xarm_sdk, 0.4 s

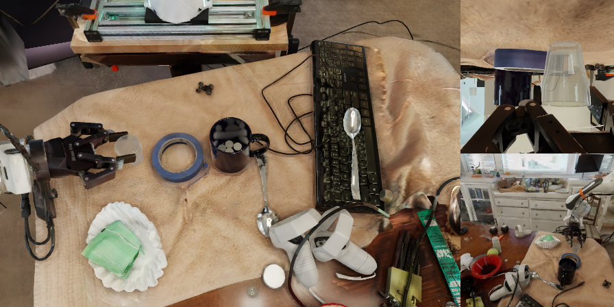R 470 -59 66, -37 86 -34, -92 -40 -1, 52. Camera 777 145 641, -45 0 -89, 0 100 1
arm.set_servo_cartesian([469.7, -59.0, 66.1, -177.7, 70.1, -64.3])
arm.set_gripper_position(502)

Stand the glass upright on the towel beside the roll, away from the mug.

arm.set_servo_cartesian([470.3, -58.3, 66.2, -179.9, 70.1, -66.4])
arm.set_gripper_position(846)
